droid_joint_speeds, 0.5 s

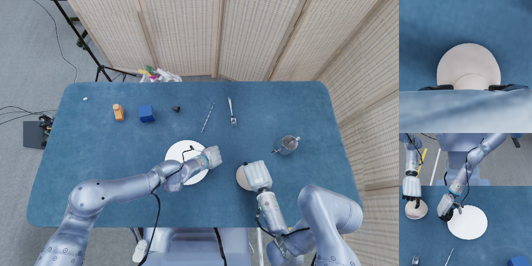R joints 65 -93 -27 -109 -24 97 -42, 362 -236 62, 2 0 -100, 93 38 2, 47, tips -14 99 109, -31 141 133, -29 79 78, -42 81 65, -57 77 56. L joints -82 -107 -30 -59 134 -19 -22, 419 -35 23, -14 32 -94, 37 -86 -34, 68, tips 14 79 128, 30 137 145, 31 72 91, 42 74 73, 59 72 65. Camera 226 -25 849, 38 2 -93, 3 -100 -1

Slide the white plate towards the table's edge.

[0.00, 0.00, 0.00, 0.00, 0.00, 0.00, 0.00, 1.00, 0.000, 0.000, 0.000, 0.000, 0.000, 0.000, 0.000, 0.000, 0.000, 0.000, 0.000, 0.000, 0.000, 0.000, 0.000, 0.31, 0.16, -0.02, -0.30, 0.23, -0.01, -0.02, 0.34, 0.000, 0.000, 0.000, 0.000, 0.000, 0.000, 0.000, 0.000, 0.000, 0.000, 0.000, 0.000, 0.000, 0.000, 0.000]
